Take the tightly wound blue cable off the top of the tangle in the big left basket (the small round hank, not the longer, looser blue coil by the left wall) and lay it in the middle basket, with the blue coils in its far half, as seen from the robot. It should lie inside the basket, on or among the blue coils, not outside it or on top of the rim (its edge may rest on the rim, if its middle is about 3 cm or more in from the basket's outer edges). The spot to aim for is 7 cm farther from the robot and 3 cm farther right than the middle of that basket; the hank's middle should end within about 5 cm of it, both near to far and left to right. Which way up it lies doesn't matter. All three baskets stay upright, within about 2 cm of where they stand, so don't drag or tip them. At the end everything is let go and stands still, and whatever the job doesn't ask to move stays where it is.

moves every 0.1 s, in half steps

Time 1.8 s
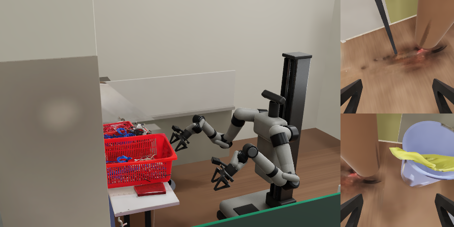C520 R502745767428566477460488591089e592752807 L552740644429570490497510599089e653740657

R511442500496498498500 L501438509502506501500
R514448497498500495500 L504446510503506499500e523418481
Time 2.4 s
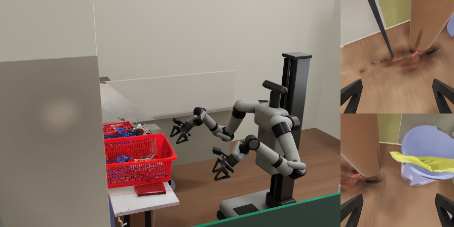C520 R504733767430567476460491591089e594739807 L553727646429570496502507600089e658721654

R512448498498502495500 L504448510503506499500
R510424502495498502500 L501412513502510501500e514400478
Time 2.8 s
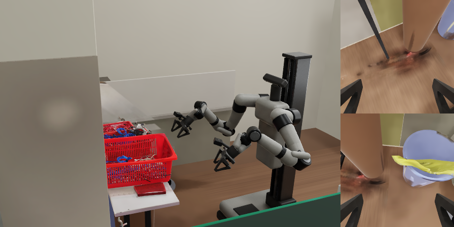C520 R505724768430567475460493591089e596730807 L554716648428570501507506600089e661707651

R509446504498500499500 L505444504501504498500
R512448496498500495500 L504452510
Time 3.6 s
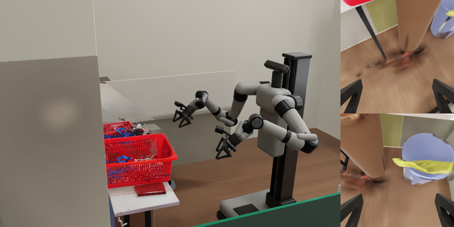C520 R508707770431568474461496592089e599712807 L556699651430571507514503599089e666681648

R511442500498498499500 L502436512502506501500e510414491
R510464498500502494500 L498460504e516422494
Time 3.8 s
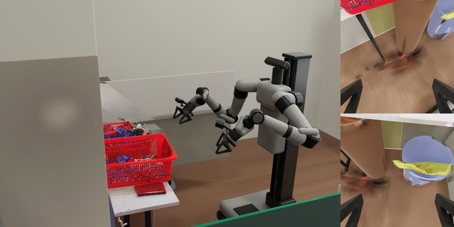C520 R508702770431567473461496592089e599707808 L555693652429570509515503599089e667675647

R512444498496498498500 L503438508501506498500
R511450500498502495500 L506450511503506497500
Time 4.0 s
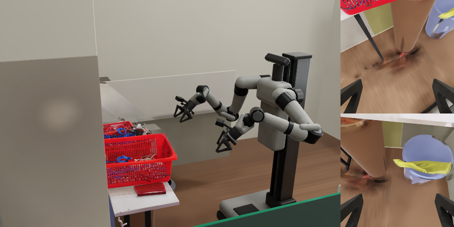C520 R509698770432568474461497592089e600703808 L556690653431571511517501599089e668669647

R509426504495498502500 L502414512502508501500
R512444496496498498500 L502436512502506501500
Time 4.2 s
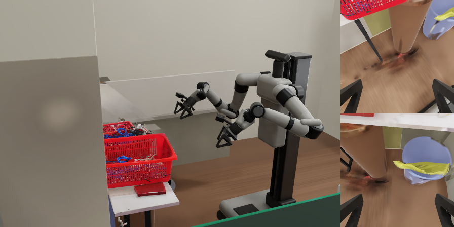C520 R509693771432568473461498592089e601698808 L557685653431571513519501598089e668663647

R510464498500502494500 L500460504
R512446496497498497500 L504438512502508501500
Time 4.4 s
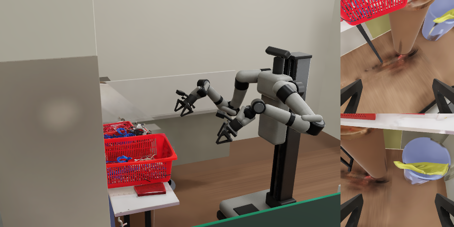C520 R510690770433569473461498592089e601694808 L557681654431571514520500598089e669658647

R511448500498502495500 L504446510503508499500
R506468500 L498460506
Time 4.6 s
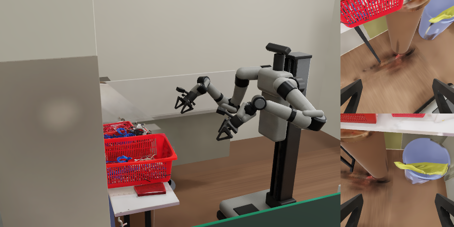C520 R511686771433569473462499592089e602689808 L557676654431571516522500598089e670653647

R506486496 L498482504
R506492496e503498499 L502496505
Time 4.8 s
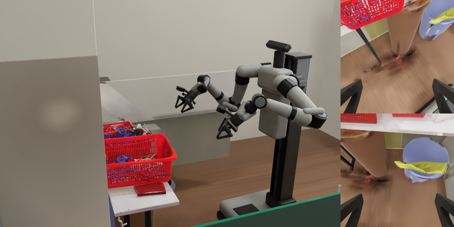C520 R511684771433570473462499592089e603687807 L557675654431571516522500598089e670650647

R503496499e500508500 L500496504
Re500510500 L500498504
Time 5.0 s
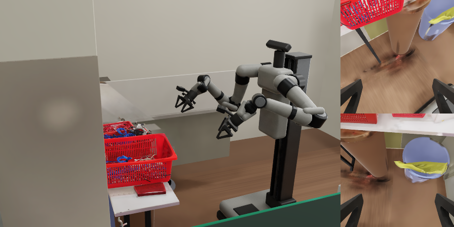C520 R511684771433570473462499592089e603687807 L557675655431571516522500597089e670650647

Re500510500
Re499510502
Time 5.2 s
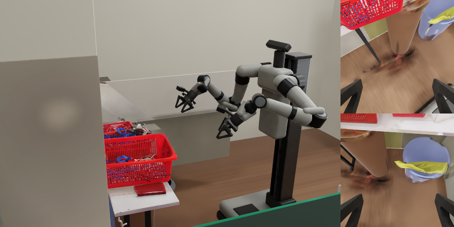C520 R511684771434570473462499592089e603687807 L557675655431571516523500597089e670650647

Re499510502
Re497510501
Re497510501
B505499500
B509497500
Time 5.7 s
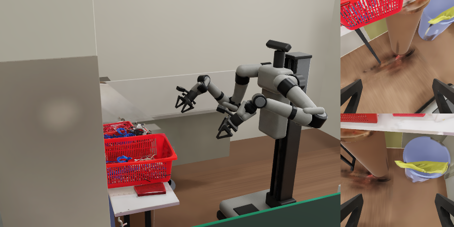C520 R511685770434570473462499592089e602687807 L557675655431571516523500597089e670650647

B514496500
B517495500
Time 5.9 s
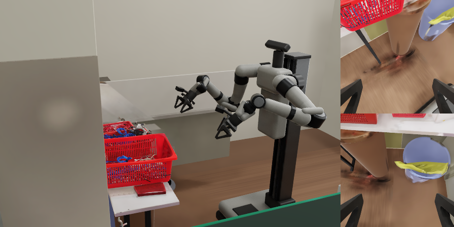C520 R509685770434570473462499592089e601687807 L555675655431571516523500597089e668650646

B518494499
B518494500
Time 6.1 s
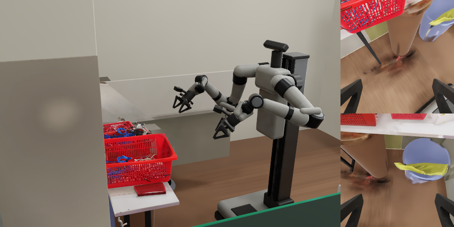C520 R507685770434570473462499592089e599687806 L553675654431571516523500597089e666650646

B518494500
B518494500
